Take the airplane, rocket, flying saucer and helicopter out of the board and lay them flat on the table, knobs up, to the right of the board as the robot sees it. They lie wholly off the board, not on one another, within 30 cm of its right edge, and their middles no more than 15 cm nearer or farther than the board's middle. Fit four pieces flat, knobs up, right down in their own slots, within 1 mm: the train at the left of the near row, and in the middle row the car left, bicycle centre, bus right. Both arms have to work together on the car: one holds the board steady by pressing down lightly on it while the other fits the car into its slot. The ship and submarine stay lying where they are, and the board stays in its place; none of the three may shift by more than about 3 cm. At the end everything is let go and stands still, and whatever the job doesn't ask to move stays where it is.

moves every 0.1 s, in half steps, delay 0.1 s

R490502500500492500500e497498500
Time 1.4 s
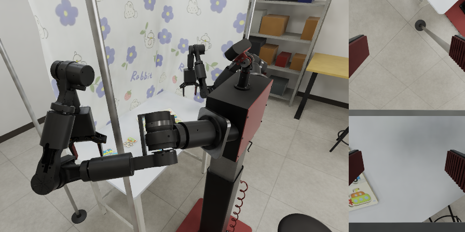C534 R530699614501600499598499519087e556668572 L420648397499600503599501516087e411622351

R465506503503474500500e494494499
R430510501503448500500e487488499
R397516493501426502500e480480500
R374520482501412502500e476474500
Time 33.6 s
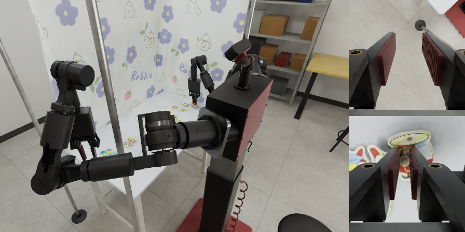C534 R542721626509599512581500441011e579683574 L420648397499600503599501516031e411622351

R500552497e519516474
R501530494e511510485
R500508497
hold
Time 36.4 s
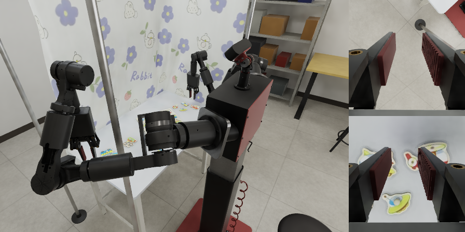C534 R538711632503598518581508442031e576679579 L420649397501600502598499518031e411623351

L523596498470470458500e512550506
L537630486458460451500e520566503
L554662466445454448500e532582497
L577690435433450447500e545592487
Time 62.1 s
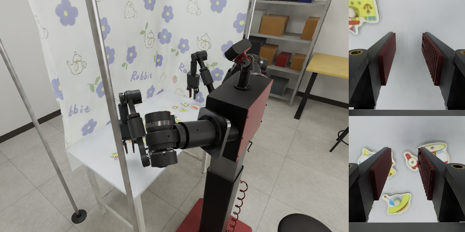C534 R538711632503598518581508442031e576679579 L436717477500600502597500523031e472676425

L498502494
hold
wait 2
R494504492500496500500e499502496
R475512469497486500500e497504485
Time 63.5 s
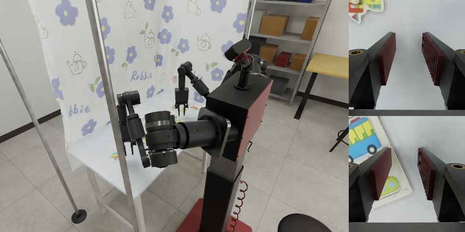C534 R513722579502600508599497517031e572681561 L435718475500600501597500525031e472677425

R482506296492424499500e494498440
R497502310492430499500e499498447
R510498335493436500500e497496455
R515494366496448501500e499496464
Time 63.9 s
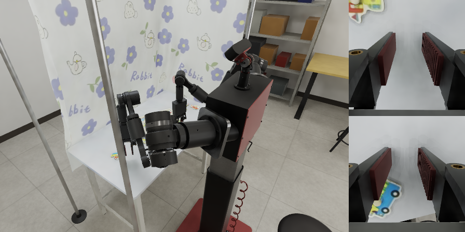C534 R510724539501600502576498565031e571681550 L435718475500600501597500525031e472677425

R516494402497462500500e499496474
R511496443498476501500e498498484
R504500478498490501500e501500494
R501500494
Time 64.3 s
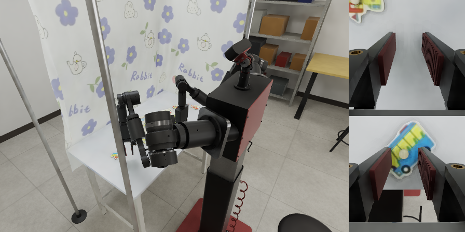C534 R513723522500600500558499581031e571680545 L435718475500600501597500525031e472677425

hold
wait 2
R500512500e506504501
R503534500e520510503
R504538502e522512504
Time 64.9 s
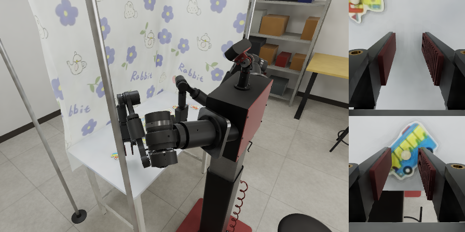C534 R512724521500600500558500582031e571680545 L435718475500600501597500525031e472677425

R507522503e513506501
R503506500
hold
hold
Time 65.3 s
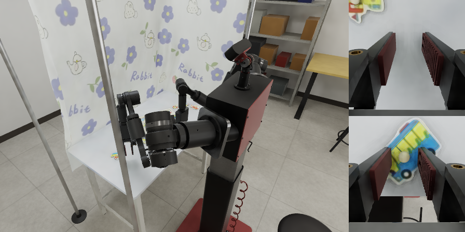C534 R513728521500600500558500582031e574682545 L435718475500600501597500525031e472677425

hold
R500500500502500499475
R500500500502500499475
R500500500500500500485
hold
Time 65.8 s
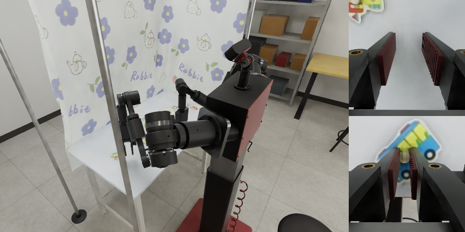C534 R513728522500600500557500582011e574682545 L435718475500600501597500525031e472677425

hold
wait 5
R487476499501500504490e487494499
R466428497498500511490e462478495
R460416496499500513490e454474494
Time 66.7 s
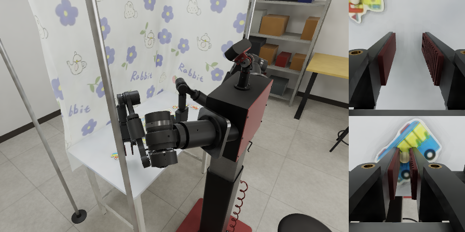C534 R511725522499600501558500582011e572681545 L435718475500600501597500525031e472677425

R476452497500502507490e473484497
R493488497
hold
hold
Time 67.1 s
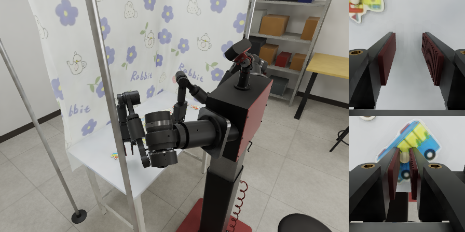C534 R507716521494600500558503581011e567678545 L435718475500600501597500525031e472677425

hold
R493502517500508500490e497500507
R475512565500534497490e492498523
R460522627500566493490e483494544
R452526677501590492490e478488562
R456520706501602494490e475484575
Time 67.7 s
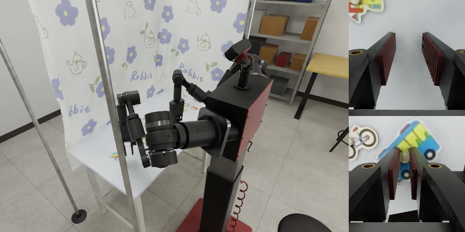C534 R502719538498600501582501557011e565677550 L435718475500600501597500525031e472677425

R466510714500604497490e477480578
R479502697497596500490e479478574
R490496657496576501490e484480560
R497494598498546501490e491486539
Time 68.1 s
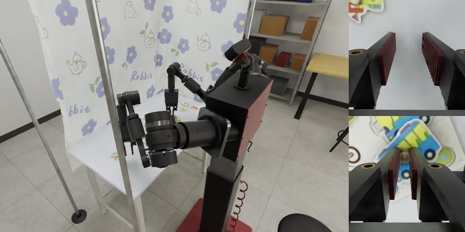C534 R496721578501600501599499489011e561674564 L435718475500600501597500525031e472677425

R499496540500518500490e496494515
R499498508
hold
hold
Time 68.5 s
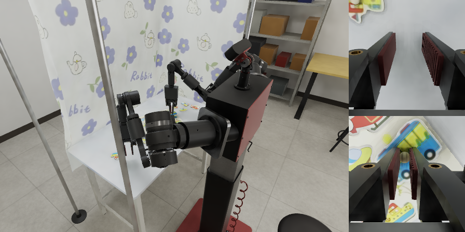C534 R495721587501600500597500475011e560672568 L435718475500600501597500525031e472677425

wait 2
R503514498e509508496
R504540492e518518487
R506546491e520518486
R504526492e511510492
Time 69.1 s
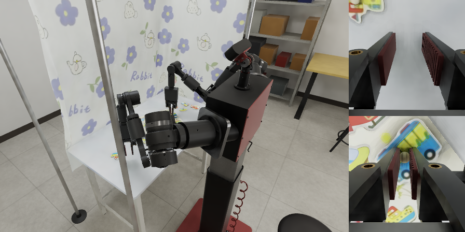C534 R495725586500600500597500475011e561673567 L435718475500600501597500525031e472677425

R502506496
hold
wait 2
R498502501500502500490e500500500
R495500503500504500490e497498500
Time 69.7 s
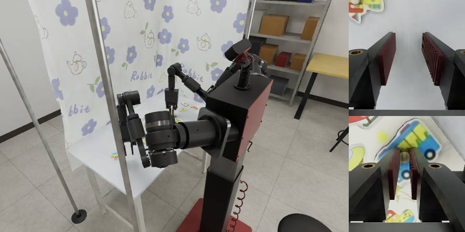C534 R496727586500600500597500475011e562674566 L435718475500600501597500525031e472677425

R493500505e496498501
R497500502e497498500
hold
hold
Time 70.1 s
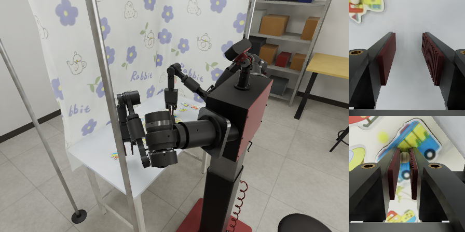C534 R495727586500600500596500473011e562674566 L435718475500600501597500525031e472677425

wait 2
R501500502498502501490e503502500
R505500504e504502502
R506502505e504502502
R504502502e501500502
hold
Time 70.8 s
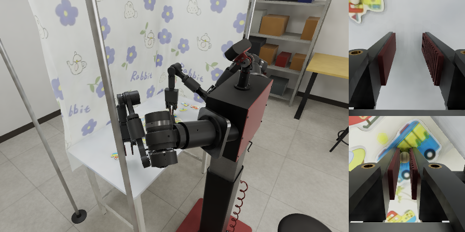C534 R495727586499600500596501473011e562674566 L435718475500600501597500525031e472677425

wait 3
R499500498e497498500
R497498495e495498496
R497500492e497498495
R497500495e498498497
hold
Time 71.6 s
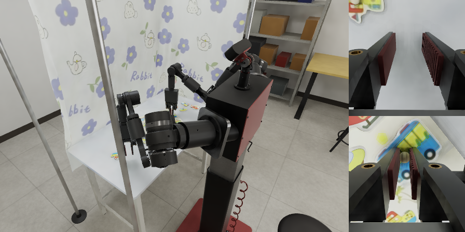C534 R495727586500600500596500472011e562674566 L435718475500600501597500525031e472677425

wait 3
Re500500500
R500502500e500500500
Re501500502
Re501500502
hold
hold
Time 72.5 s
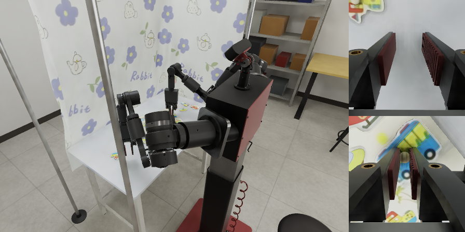C534 R495727586500600500596500472011e562674566 L435718475500600501597500525031e472677425

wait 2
R500500500502498499522
R500500500502500499522
R500500500500500500519
R500500500500500500505
hold
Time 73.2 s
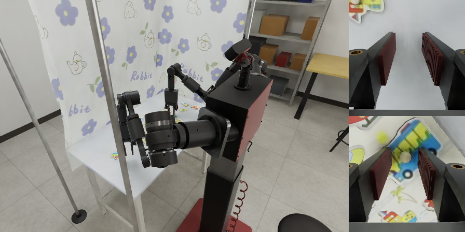C534 R495727586500600500596500472031e562674566 L435718475500600501597500525031e472677425

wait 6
R494486502501500502500e495496503
R484458509502500506500e486486508
R483452510502500506500e481484508
R489472505e489490505
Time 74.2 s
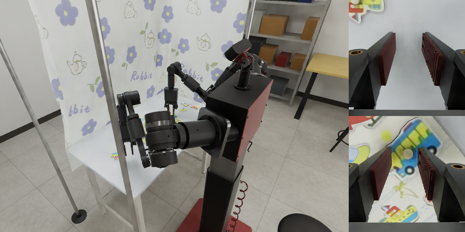C534 R494723586498600501596502472031e561673566 L435718475500600501597500525031e472677425

R496492501
hold
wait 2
R492504471500488500500e497500490
R474512395498456497500e486496461
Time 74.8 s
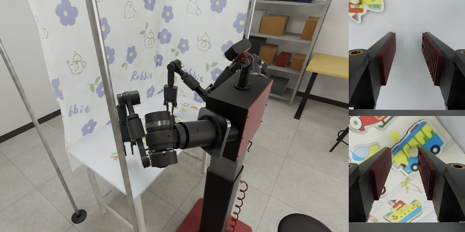C534 R492721586497600501596503474031e559672565 L435718475500600501597500525031e472677425

R459518305497420495500e476490426
R457512248498398497500e472484402
R473502239499394498500e474478398
R492494277502408499500e481478412
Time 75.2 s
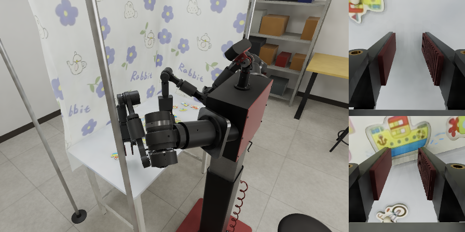C534 R485723548500600499595500532031e556670553 L435718475500600501597500525031e472677425

R502492356503442500500e489484444
R502496437501476502500e497494475
R501500487
R500500500
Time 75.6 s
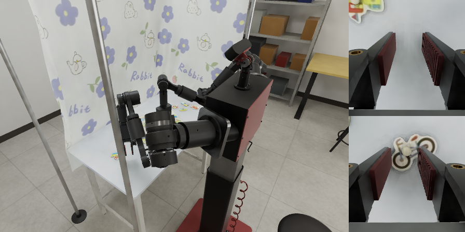C534 R485722522500600500577500564031e553667542 L435718475500600501597500525031e472677425

hold
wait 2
R501512502e504504502
R501536504e512512503
R502542506e515514504
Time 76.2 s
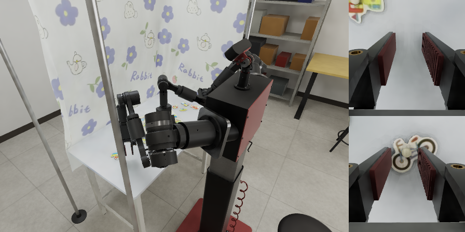C534 R485724522500600500577500564031e554667542 L435718475500600501597500525031e472677425

R502524503e508508501
R501506502
hold
hold
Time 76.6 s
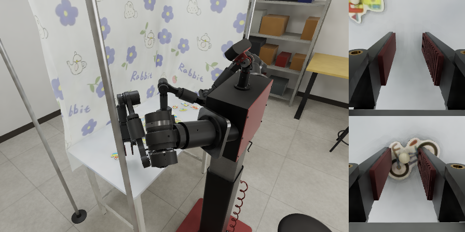C534 R485728523500600500577500564031e555669543 L435718475500600501597500525031e472677425

hold
R500500500500500500475
R500500500500500500475
R502500499500500500485
hold
